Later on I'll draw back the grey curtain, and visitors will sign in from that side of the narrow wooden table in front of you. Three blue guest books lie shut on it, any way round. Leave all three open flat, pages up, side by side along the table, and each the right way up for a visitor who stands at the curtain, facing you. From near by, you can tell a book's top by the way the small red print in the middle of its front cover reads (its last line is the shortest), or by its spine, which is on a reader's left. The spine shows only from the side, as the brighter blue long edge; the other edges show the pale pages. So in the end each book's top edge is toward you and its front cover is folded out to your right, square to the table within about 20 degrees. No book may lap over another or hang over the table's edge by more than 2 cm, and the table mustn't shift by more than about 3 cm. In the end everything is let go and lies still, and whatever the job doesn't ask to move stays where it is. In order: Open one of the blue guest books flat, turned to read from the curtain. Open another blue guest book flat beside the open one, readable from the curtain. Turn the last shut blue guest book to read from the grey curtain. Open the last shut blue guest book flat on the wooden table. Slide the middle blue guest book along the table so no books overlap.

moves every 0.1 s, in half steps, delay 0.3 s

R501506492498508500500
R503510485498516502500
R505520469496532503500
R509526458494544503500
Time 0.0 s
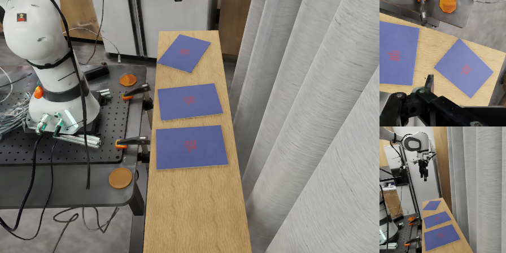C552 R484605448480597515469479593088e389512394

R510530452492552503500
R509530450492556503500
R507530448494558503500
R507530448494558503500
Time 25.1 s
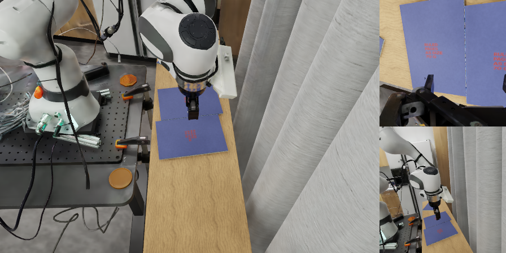C552 R497659389496593537508538408088e424512393

R511570427495492497500
R512566429496492499500
R513558437496492499500
R512550445496494499500
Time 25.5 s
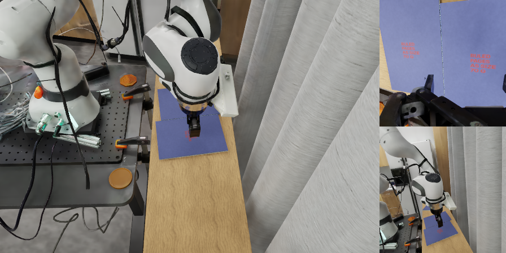C552 R498667380495593536511536407088e433515388

R509534462497494496500
R506532477497496496500
R503532485
R504526491
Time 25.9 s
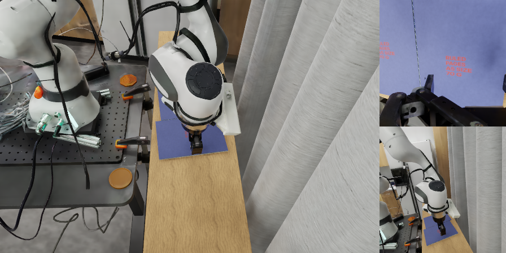C552 R499674372494593535512536407088e442519383

R505524493
R505522495
R506520497
R506520497
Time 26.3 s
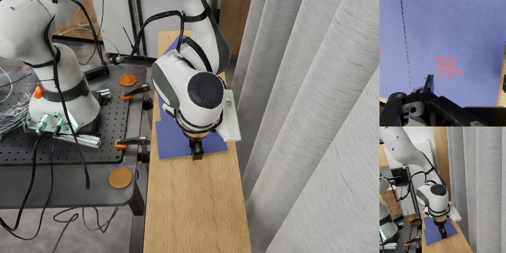C552 R499678370493593535513536407088e445521382

R506516497
R508514499
R508512499
R508512499
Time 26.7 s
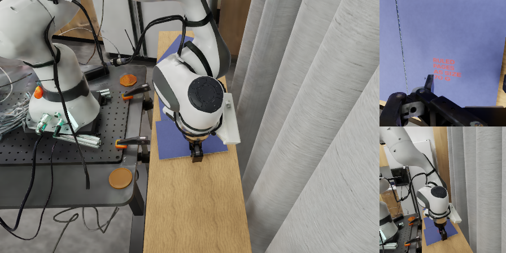C552 R498681369492593535514536408088e447522381

R506512499
R506512499
R506512499
R506512499
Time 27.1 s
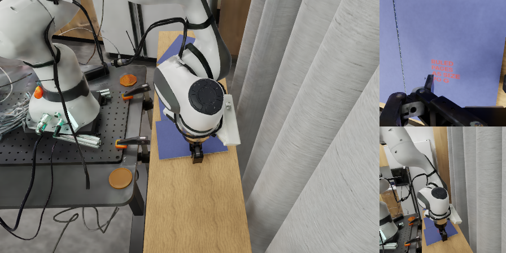C552 R499682369492593535514536408088e448523380

R506510499
R506508499
R506508497
R506508497
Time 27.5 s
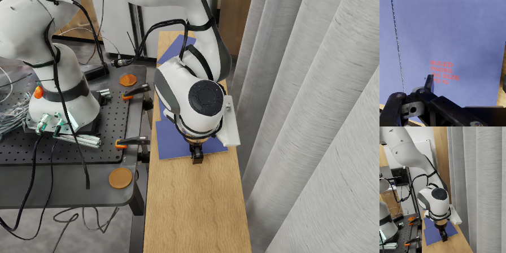C552 R499683369493593535514536408088e449523380

R502508500
R500508500
R498508500
R496508501
R496508501
